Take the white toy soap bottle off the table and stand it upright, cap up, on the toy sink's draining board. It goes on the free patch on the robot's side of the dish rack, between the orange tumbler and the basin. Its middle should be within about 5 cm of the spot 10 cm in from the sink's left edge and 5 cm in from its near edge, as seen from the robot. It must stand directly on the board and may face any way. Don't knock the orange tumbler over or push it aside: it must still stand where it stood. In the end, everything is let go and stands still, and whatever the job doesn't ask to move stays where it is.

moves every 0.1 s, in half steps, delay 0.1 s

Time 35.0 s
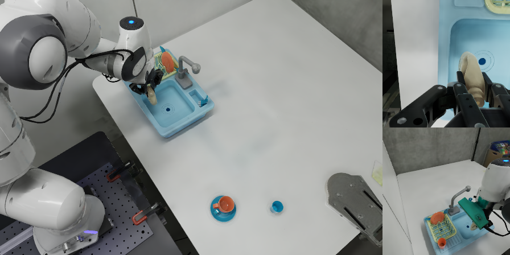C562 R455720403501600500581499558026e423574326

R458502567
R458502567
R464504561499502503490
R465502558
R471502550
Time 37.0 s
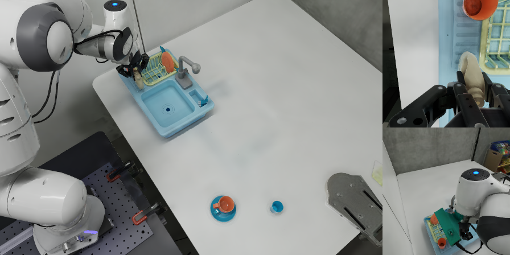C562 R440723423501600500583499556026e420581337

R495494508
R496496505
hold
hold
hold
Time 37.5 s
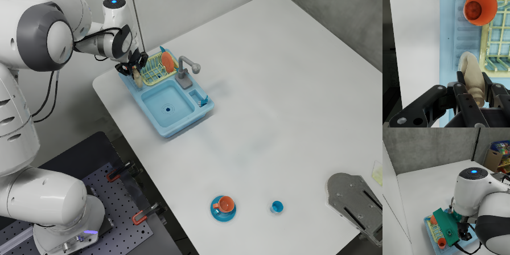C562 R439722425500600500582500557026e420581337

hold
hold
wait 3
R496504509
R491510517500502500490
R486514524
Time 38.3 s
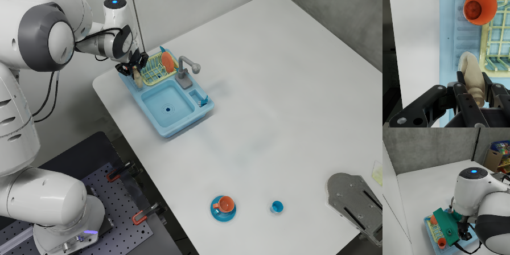C562 R439722425500600500583500556026e420581338

R486518527499504498490
R486516524
R491512519
R492512514
R495514512
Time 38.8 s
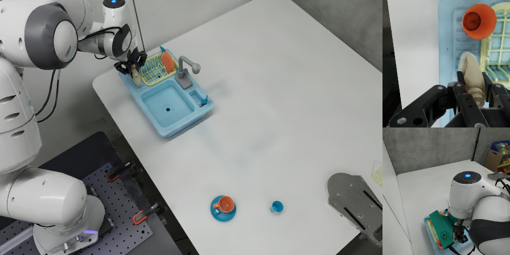C562 R437724428500600500583501555026e420584340

R496514509
R497514506
R497514506
R499510505
R499506505
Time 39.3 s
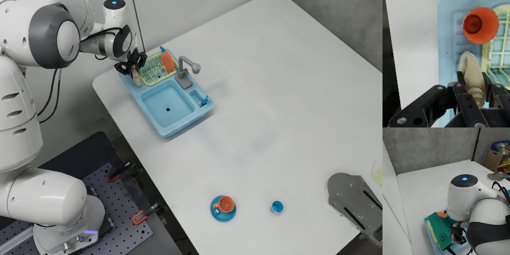C562 R437727429500600499583501555026e420586342

R499502505
R499500505
R500500504
hold
R504502502
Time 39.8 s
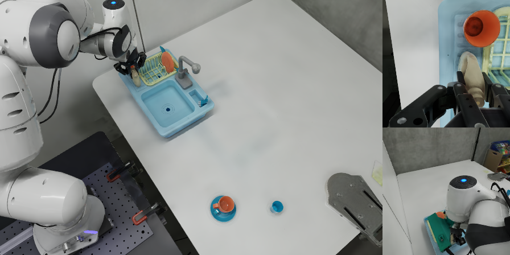C562 R436727430500600499584501555026e419586343

R505502501
R503502501
hold
hold
hold
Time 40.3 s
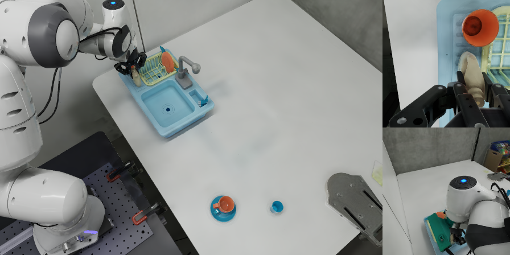C562 R436727430500600499584500555026e419586343

hold
R500500500501502502536
R499500498501502502536
R501500497500502500536
R501500497500502500526
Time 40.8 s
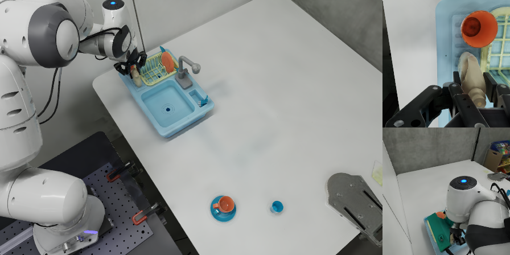C562 R436727430501600499584500555040e419586343

R501500497500500500517
R501500497500500500507
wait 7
R499476498
R499456498
R499418498
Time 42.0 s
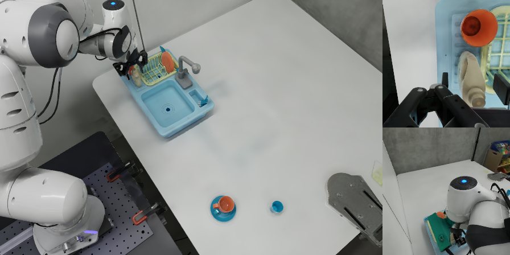C562 R437727430501600500584499554062e419586342

R498386497
R496368489
R495360484
R496380481
R495404480494500501500
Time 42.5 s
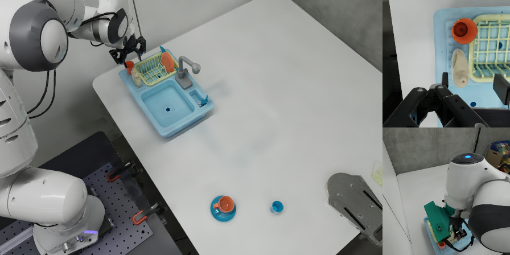C562 R437709432501600502584498554062e418579335

R495442480494500501500
R496470481494500501500
R496488481494500501500
R497496483493500500500
R497494483494500501500
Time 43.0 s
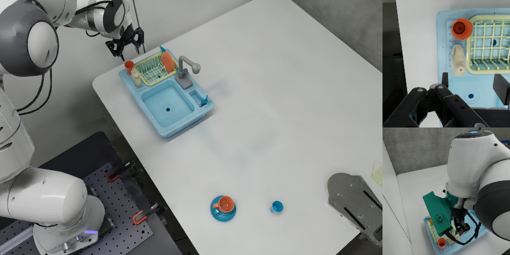C562 R437701432500600502584499554062e417575330

R496492486
R497492490
R499492494
R499492498
R500496500
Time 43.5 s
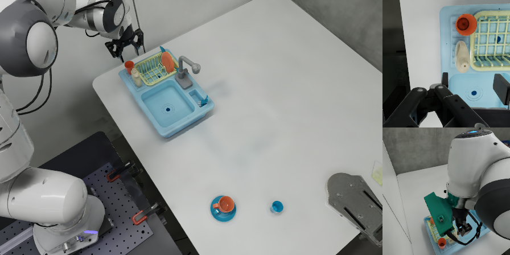C562 R437700430500600500584500554062e417575329

hold
hold
hold
hold
hold
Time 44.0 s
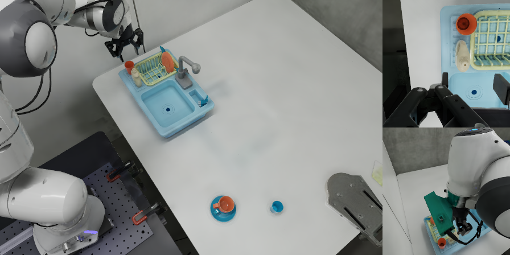C562 R437699430500600499584500554062e417575329

hold
hold
hold
hold
hold
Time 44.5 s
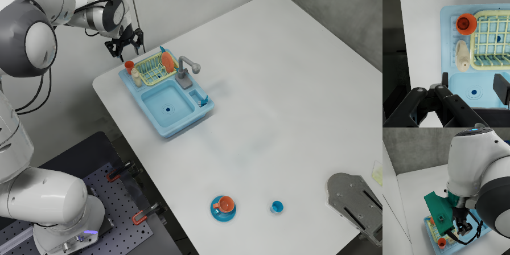C562 R437699430500600499584500554062e417575329

hold
hold
hold
hold
hold
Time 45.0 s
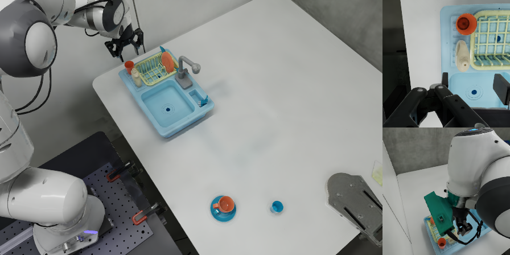C562 R437700430500600499584500554062e417575329

done
